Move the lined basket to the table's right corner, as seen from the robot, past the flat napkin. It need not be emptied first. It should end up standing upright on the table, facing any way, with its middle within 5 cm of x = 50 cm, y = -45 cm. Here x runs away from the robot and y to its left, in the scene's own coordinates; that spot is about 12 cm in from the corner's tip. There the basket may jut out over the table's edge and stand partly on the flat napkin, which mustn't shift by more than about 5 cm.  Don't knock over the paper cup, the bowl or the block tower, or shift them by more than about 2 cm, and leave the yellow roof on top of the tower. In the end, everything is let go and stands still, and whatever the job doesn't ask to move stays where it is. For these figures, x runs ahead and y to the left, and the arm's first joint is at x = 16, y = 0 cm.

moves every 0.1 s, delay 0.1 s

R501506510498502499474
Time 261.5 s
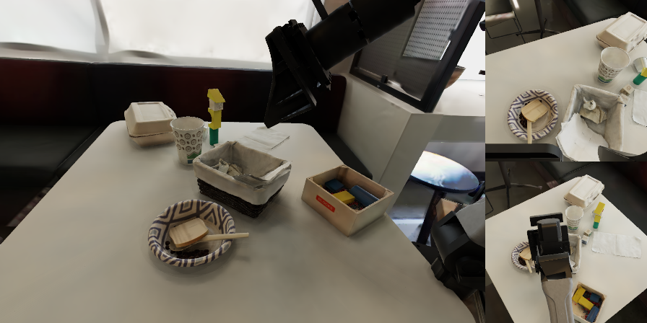C532 R515535340428566524532500595074

R501511521497504499474
R501519532495507498489
R501528536493507495509
R500535532491505493500
R499539531491505493500
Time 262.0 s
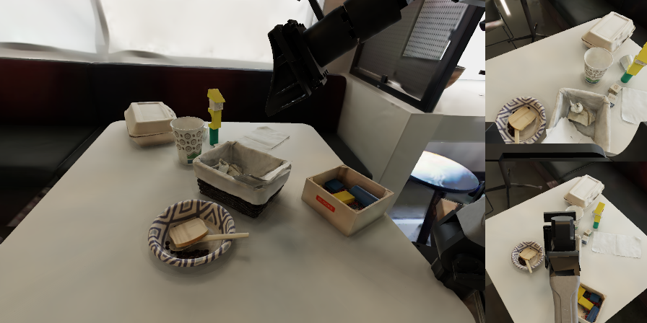C532 R516536350430565528541504591048

R500539531491505494500
R501538528491505494500
R503544528490505493500
R502546526490505493500
R503546524490505493500
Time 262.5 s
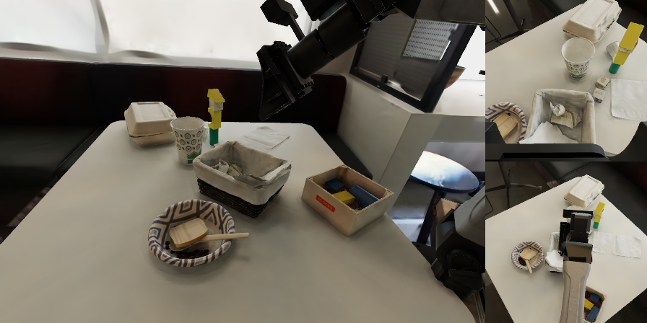C532 R515544363434569530549509586048

R504540515491503494500
R504538510491503494500
R504537508492503495500
R504537508492503495500
R505538507491503494500
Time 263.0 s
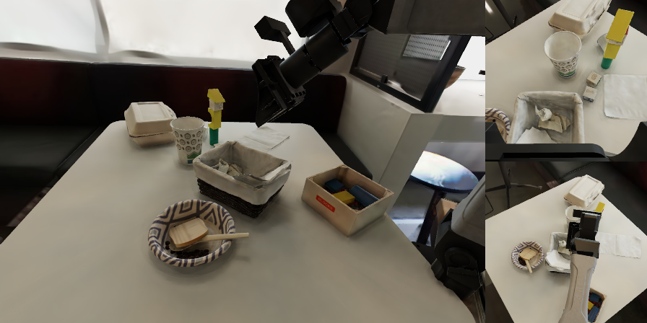C532 R515551370437571530554512584048

R505536506492503494500
R504533505493503495500
R505532504493502495500
R506533503492502495500
R506533504492503495500
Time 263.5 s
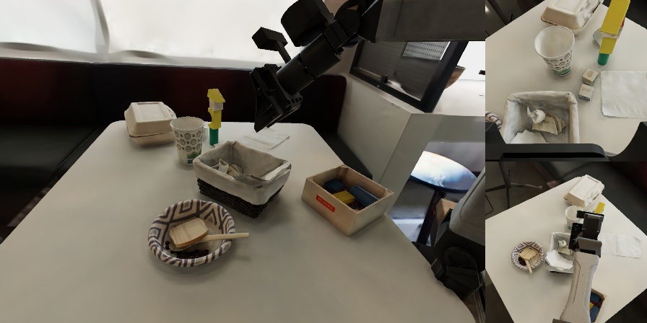C532 R515555373439573530556514582048

R505532502493502495500
R505529500493502495500
R506527499494501495500
R506526499494501495500
R506525499494501495500
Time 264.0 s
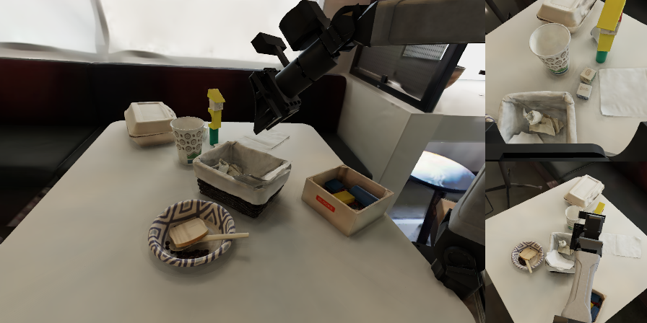C532 R515557374439574530557514581048

R506525499494501495500
R505522499495501496500
R503513498497500498500
R500503499
R499499500
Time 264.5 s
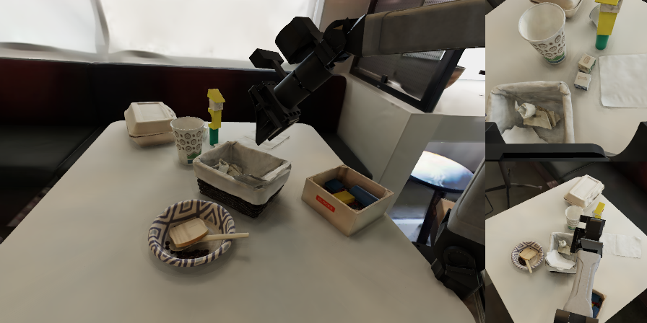C532 R517564374443578526558516580048

R499498501
hold
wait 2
R497511502500499500500
R494520502500497500500
R496527500499497498500
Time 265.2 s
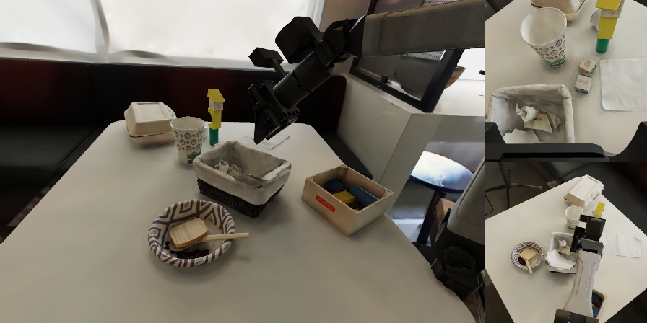C532 R515564375441576527558516580048

R500530497498497497500
R500525496499498498500
R501519496
R501516496
R500515496
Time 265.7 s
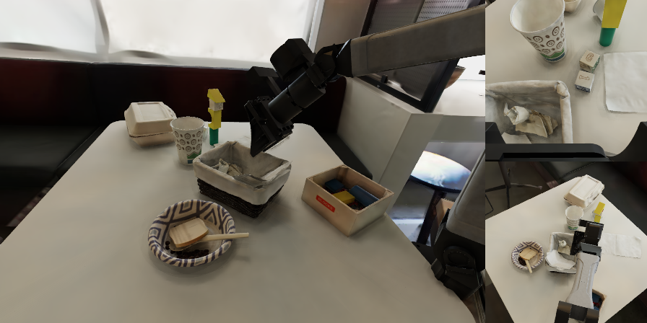C532 R514572375441577526557517580048

R500514496
R500514495
R500514495
R500513495
R500510495
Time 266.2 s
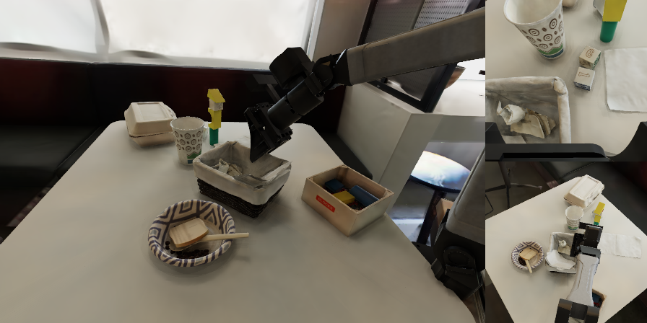C532 R514576375441576526557517580048

R500507495
R500505495
R500505495
R500505495
R500503497
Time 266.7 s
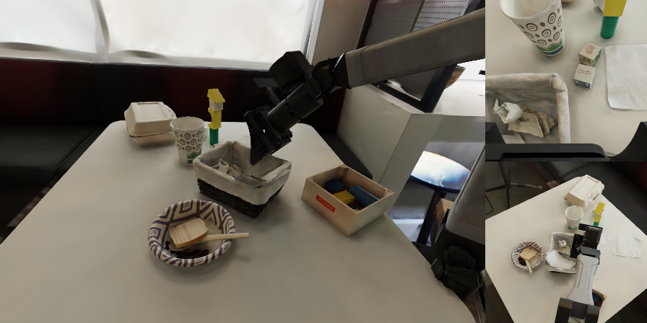C532 R515578374441577525557517580048

R499502498
R499501499
hold
hold
hold
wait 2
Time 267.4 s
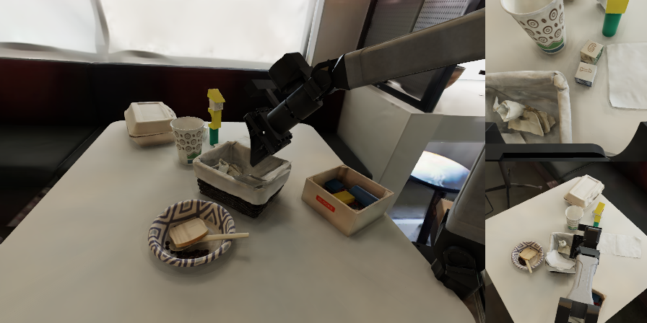C532 R515578374442577525557517581048

hold
R500500500500500500460
R500500500500500500460
R500500500500500500466
R500500500500500500487
R501500501500500499490
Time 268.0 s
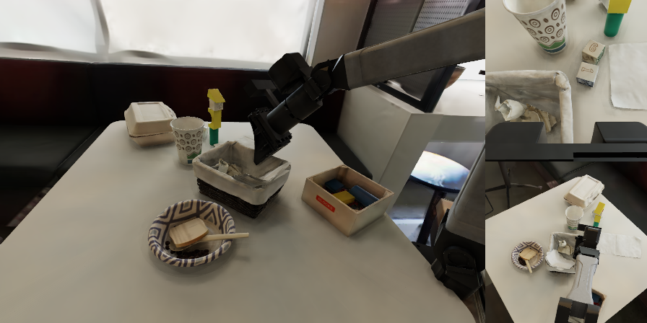C532 R515578374441577524556517581010

R501500501500500499490
R501500501500500500490
R504480498
R508461495
R514442497
R515424503505500505490
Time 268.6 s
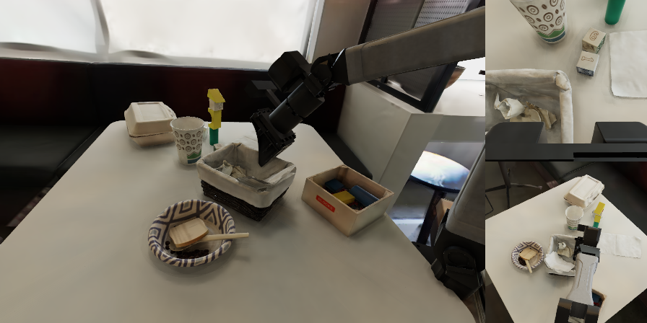C532 R518578371447583519557518580010

R505429508509500510490
R499442512510501512490
R497461508507501510490
R498473505504501507490
R498474505504501507490
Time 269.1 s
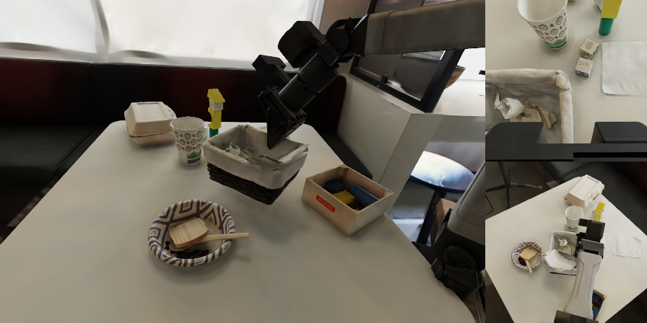C532 R521565371447582522556515581010

R498474505504501507490
R498476504503501507490
R498479502503500506490
R498487500501500504490
R498496499
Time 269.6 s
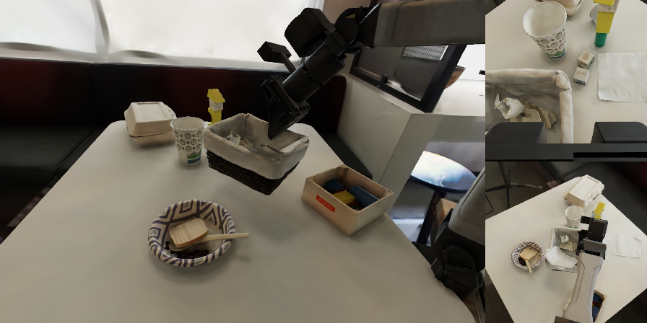C532 R521559372443578525556515581010

R499502499
R500503499
R500504500
R500504500
R500504500
R500503500
R500503500
R500503500
R500503500
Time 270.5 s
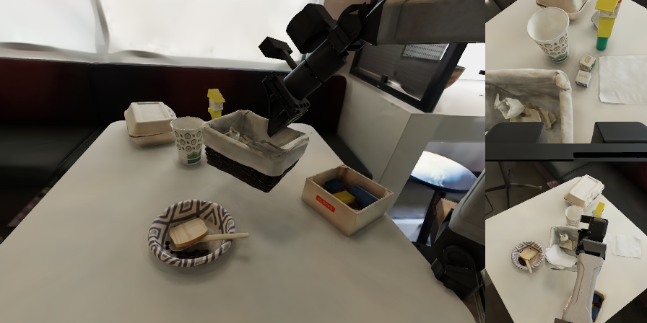C532 R520558372441577525556516581010

R512502509500503499490
R523502519500506499490
R532501527500508499490
R534501528500508499490
R532500527500507499490
R522499519501503499490
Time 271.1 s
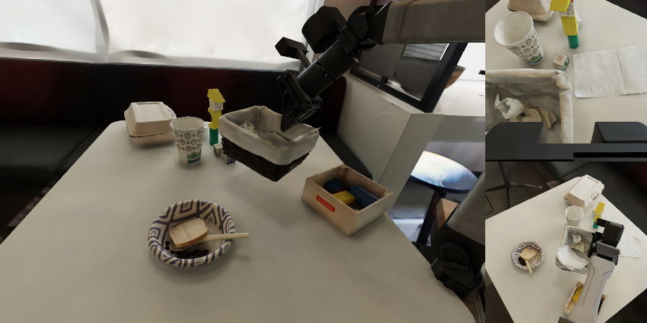C532 R531558382445578531566517573010

R520498521501503500490
R520497526501504500490
R525498533501506500490
R519502527501504499490
R518504526500504499490
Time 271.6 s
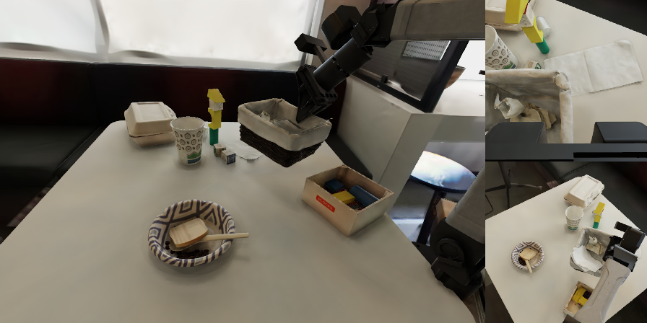C532 R542557393449577538574517565010

R518504528500504499490
R523502535500507499490
R519503527500505499490
R517504528500505499490
R517504530500505499490
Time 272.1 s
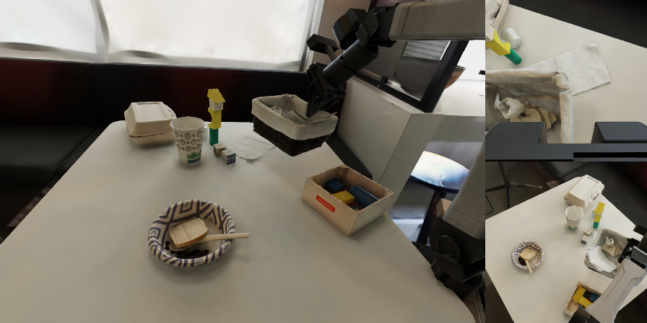C532 R550558404453577543580517557010

R521504537500507499490
R518505528500505499490
R517506529500506499490
R517506532500506499490
R521507538500508499490
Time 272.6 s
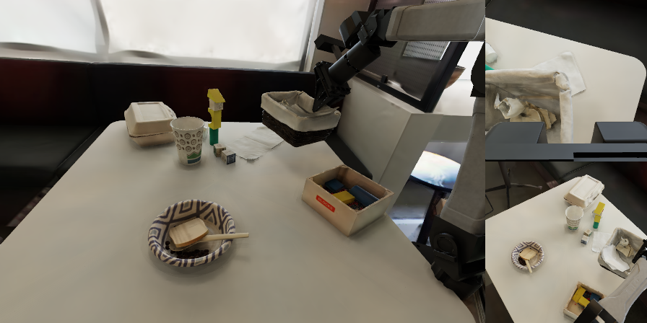C532 R558558417457577548585517549010

R518508529499507498490
R518510529498508498490
R517510532499509498490
R520511540499510499490
R519512531499509498490
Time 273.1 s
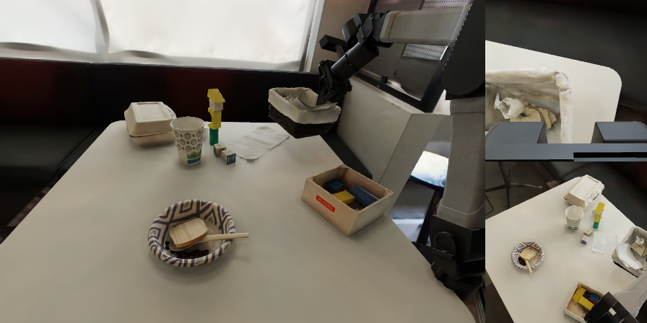C532 R565559430462577552590517540010

R518517530499509498490
R517520531499510498490
R517521535499510499490
R516520530499509499490
R512524520499507498490
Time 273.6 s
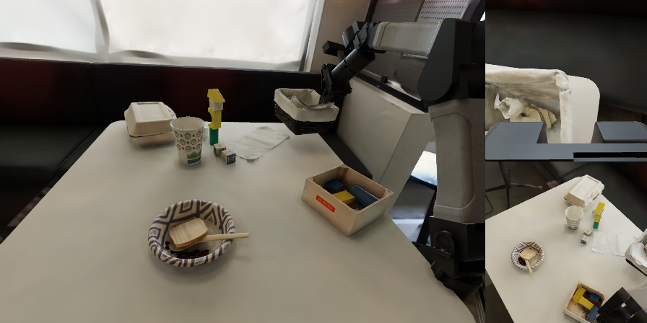C532 R571564443468577556594517529010

R507525512499504498490
R503526508499503498490
R503531503497502499490
R504536499495502498490
R504534498494502498490
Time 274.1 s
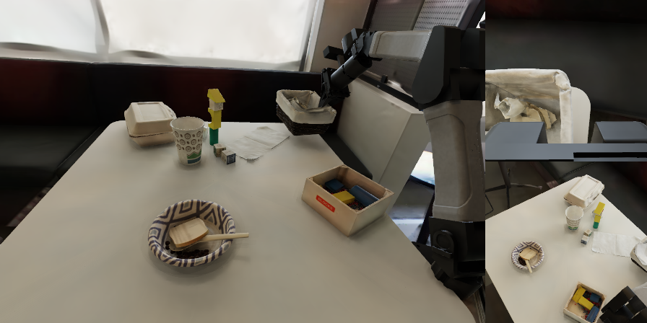C532 R573568448470575560595517526010

R505530499495502498490
R505529500496502498490
R505530499495502498490
R505531498495502498490
R505528498495502498490
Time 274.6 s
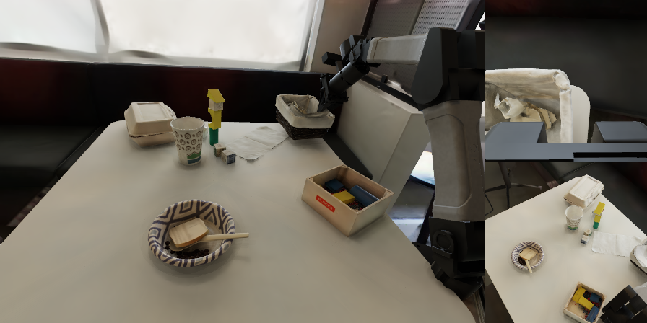C532 R573572449471575560595517525010

R505526497495502498490
R505523497495502498490
R504522497495501498490
R504522497495501498490
R504521498496501498490
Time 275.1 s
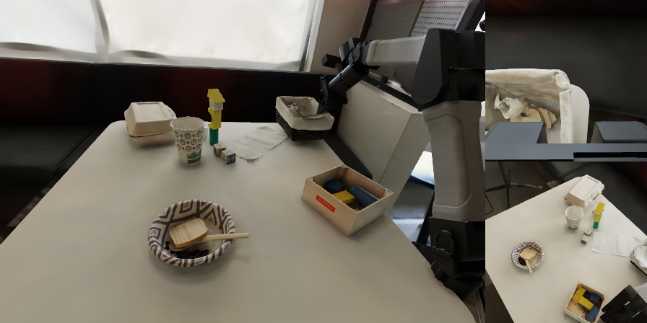C532 R573574449471575559595517525010

R504519497496501498490
R503512498497501498490
R501505500
R501504500
R501504500
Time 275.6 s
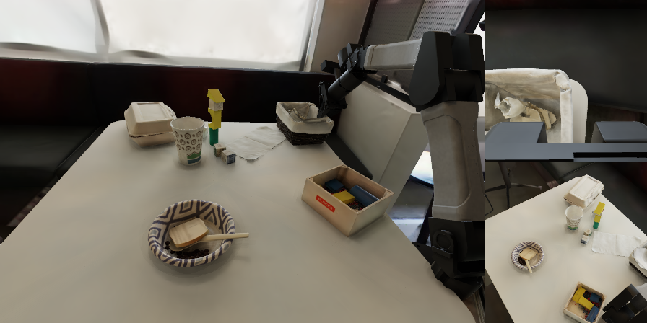C532 R574578449472577557596517523010

R500504499
R500503499
R500502499
R500502500
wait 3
R500501500500500500535
R500501500500500500535
R499501500500499500529
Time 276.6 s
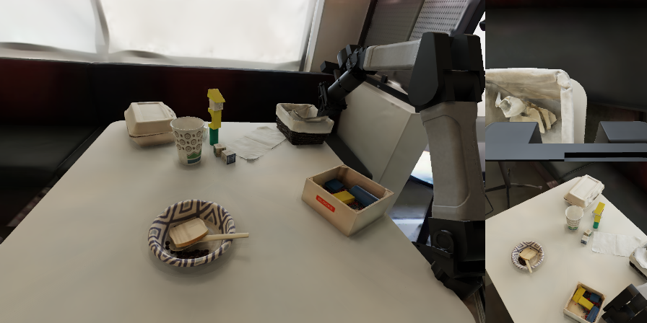C532 R574579449473578556596517522026

R498496500501499501507
R498492501
R498492501
R498492500
R498492500
R501471497
R505449494
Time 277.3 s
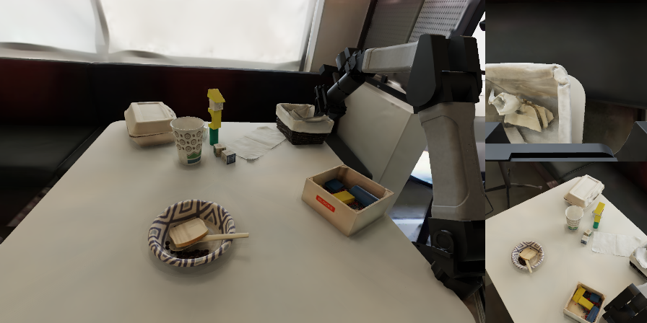C532 R575581448474580554596516522044

R508430486505500501500
R510420482509500501500
R510441482506500501500
R506456494508500501500
R503472501507500501500
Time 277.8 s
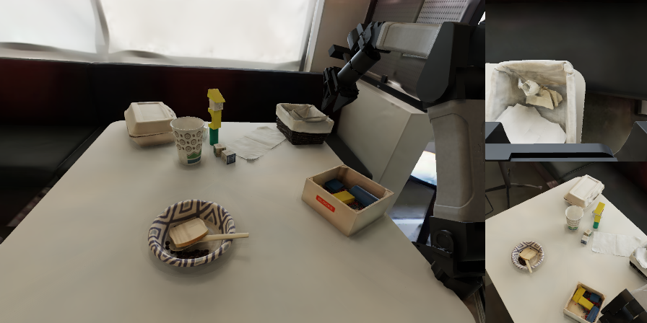C532 R577564440473581553596517522044

R503484500504500500500
R503485500504500500500
R503485500504501500500
R503486500503501501500
R502487500503501501500
R501490500
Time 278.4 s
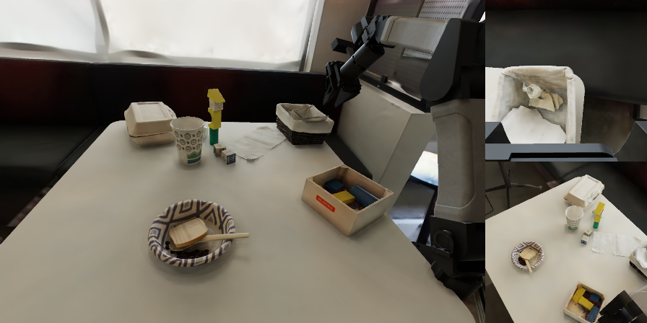C532 R577560441473579555596516523044

R500493500
R499497501
hold
hold
hold
hold
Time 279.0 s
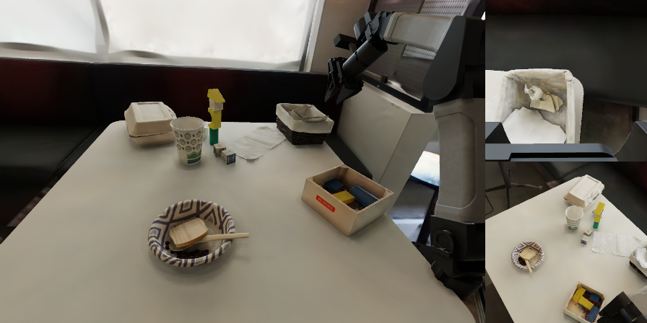C532 R578558440473578557596516523044

hold
R500502500
R500502500
R500502500
R500502500
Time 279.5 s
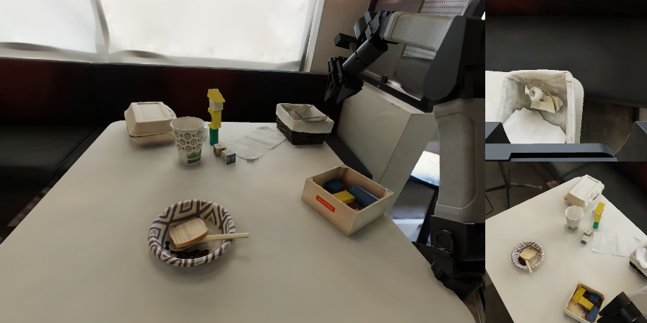C532 R578558441473578557596516523044

R500502500
R500502500
R500502500
R500502500
R500502500
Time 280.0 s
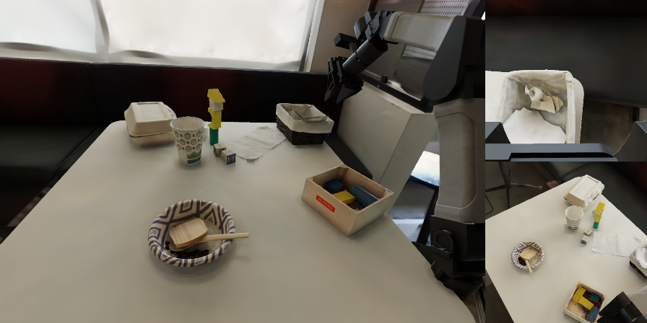C532 R578558441473578557596517523044

hold
hold
hold
hold
hold
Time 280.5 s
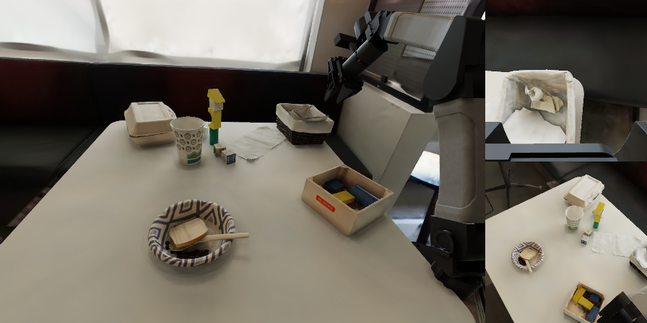C532 R578558441473578557596517523044

done
